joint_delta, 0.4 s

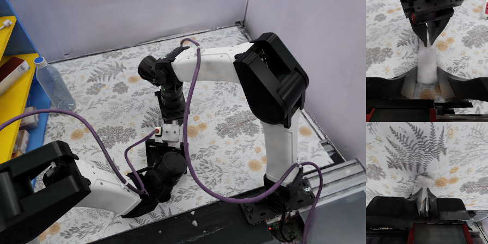R joints 33 110 79 -50 5 37, 300 -106 43, 18 -1 -98, -8 -100 0, 13. L joints -74 113 44 39 -45 -23, 227 -72 24, 85 -38 -36, -41 -91 0, 54. Camera -137 3 702, 55 -17 -82, -31 -95 0

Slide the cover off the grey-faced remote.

R498515485530499493499 L501500501489505500485
